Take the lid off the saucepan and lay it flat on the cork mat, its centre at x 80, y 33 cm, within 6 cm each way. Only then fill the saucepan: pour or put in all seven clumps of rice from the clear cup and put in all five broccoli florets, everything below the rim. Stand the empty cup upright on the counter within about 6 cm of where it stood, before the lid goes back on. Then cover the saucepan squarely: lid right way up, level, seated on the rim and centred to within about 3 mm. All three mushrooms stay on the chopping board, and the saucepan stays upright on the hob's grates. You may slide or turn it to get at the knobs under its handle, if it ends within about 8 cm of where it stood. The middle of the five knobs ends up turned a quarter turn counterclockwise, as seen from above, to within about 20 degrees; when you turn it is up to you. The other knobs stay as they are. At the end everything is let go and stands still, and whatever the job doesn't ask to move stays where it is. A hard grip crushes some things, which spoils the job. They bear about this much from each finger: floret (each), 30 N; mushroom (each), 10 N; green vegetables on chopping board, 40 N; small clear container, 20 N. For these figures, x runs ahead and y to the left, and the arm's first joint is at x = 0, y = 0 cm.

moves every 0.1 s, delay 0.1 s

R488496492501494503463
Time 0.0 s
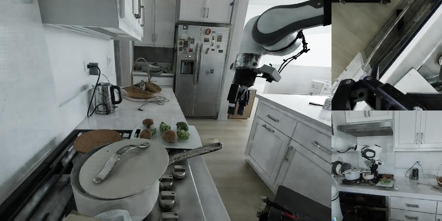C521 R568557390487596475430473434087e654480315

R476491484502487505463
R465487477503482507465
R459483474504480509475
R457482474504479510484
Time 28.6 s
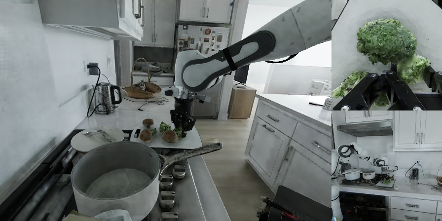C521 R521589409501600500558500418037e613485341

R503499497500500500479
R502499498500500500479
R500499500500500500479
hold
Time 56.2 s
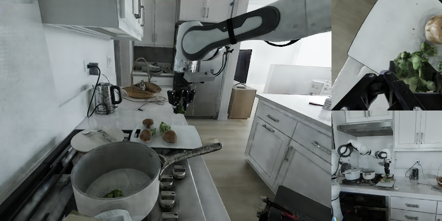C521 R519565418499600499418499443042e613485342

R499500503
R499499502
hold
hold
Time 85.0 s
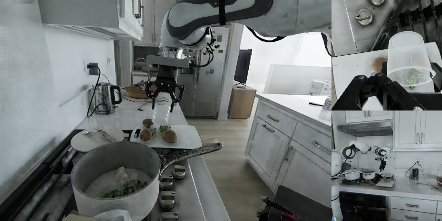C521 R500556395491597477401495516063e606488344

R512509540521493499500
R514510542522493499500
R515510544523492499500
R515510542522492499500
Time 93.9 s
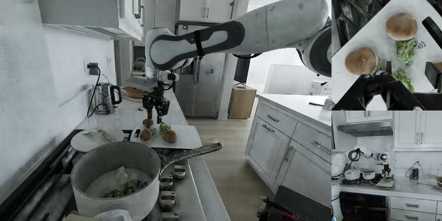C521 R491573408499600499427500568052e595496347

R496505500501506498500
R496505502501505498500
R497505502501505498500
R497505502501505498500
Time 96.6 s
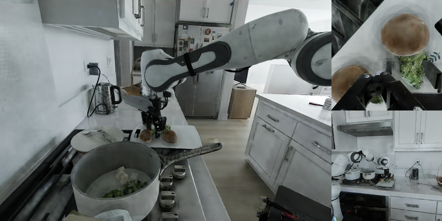C521 R490590409503600499431503572049e590500348

R499502501501499503463
R501501499500499502472
R503500498500499501481
R503500498500500501481
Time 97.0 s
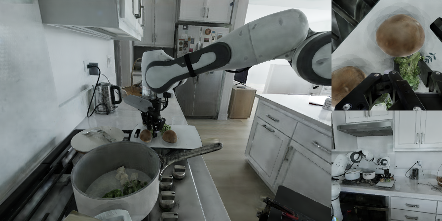C521 R490590409501600500431500572031e590499348

R502500498499500500481
R502500498
hold
hold
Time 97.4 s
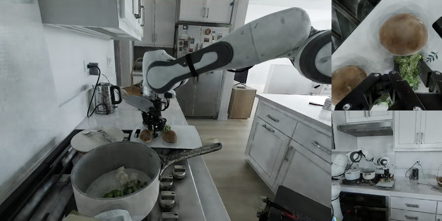C521 R490590409500600500430500572031e591498348

hold
R502489501
R505478504
R504454504
R503432502
R501427501
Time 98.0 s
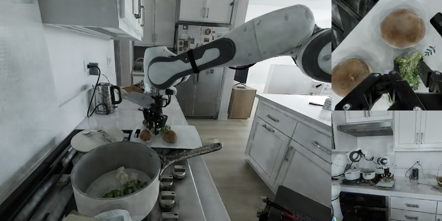C521 R492582410500600501430500572031e593497347

R499432500
R498456500
R497479501
R497494502
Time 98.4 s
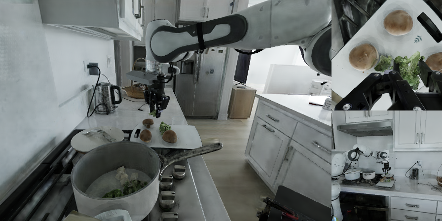C521 R492565409499600501430499572031e595495346

R497500502
R497501503
R496500503
R496499503
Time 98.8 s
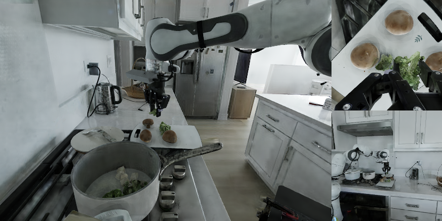C521 R492566409500600500430500572031e595495346

R496498503
R497498502
R498498501
hold
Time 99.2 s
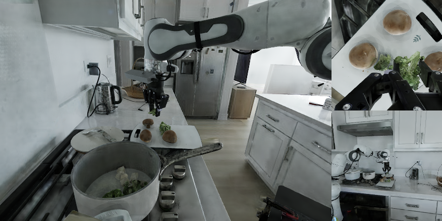C521 R491566410501600500431501572031e593497347

hold
hold
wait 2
R498495485502492500490
R495490472504484500490
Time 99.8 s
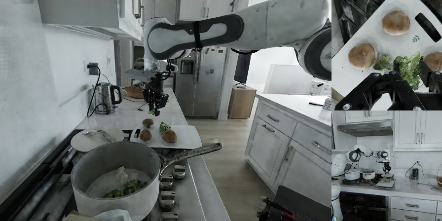C521 R491565410501600500429501571031e593496346

R493485460506478500490
R495482453508475500490
R498482452509474500490
R500484453509474500490
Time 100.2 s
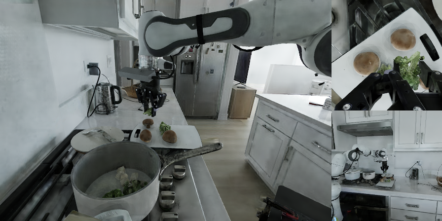C521 R487561397500600502415499553031e594494343

R499488455510473500490
R498490457510473501490
R497493457510473501490
R496495457510473501490
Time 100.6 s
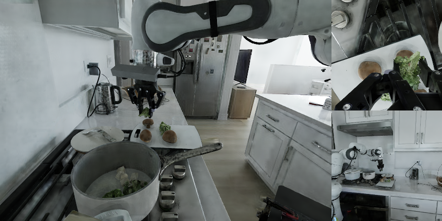C521 R484557382499600507404497528031e598491337

R496496457510473502490
R495497457511472502490
R495498457511472502490
R495499456510472502490
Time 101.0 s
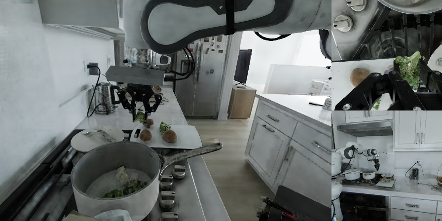C521 R481556368497599512400496501031e601488333

R494499456510473502490
R494499457510473502490
R493499457510472503490
R493500457510472503490
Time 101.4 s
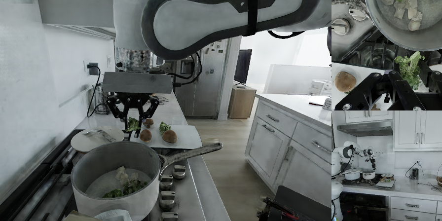C521 R478556354493598516403497474031e602487329

R493503461510471503490
R493506464511471503490
R492513469510473503490
R491519472510474503490
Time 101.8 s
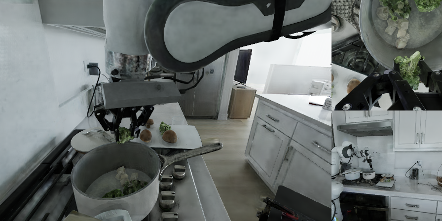C521 R474557341487597519414498449031e603486326

R491530482508481503490
R491539489506488503490
R490544495505494503490
R489547501504496502490
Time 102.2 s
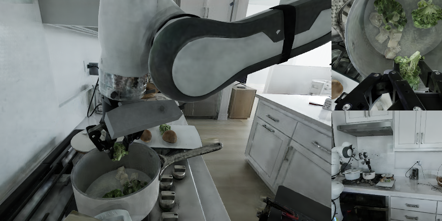C521 R472567336484597520422500438031e602487325

R488545504504497503490
R489539506503498503490
R491532507503499504490
R493521505503499504490
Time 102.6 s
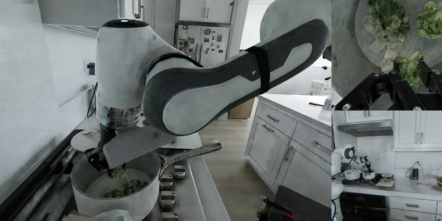C521 R470580338485597520423501436031e598489326

R494516504504499504490
R495513503504500504490
R496512503503500504490
R496512503503500504490
